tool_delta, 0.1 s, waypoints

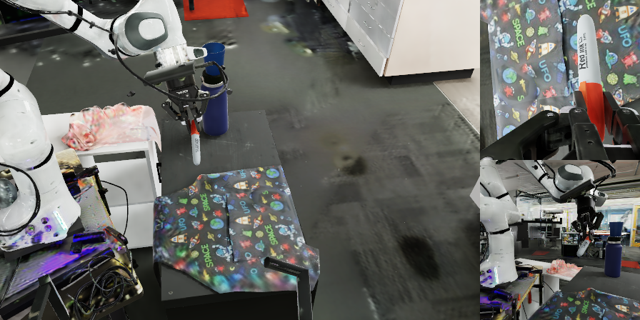R -128 706 938, 25 88 -40, -96 28 3, 20. Camera 952, 0 66 75, 100 1 0

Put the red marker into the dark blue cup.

R459468406494481523480
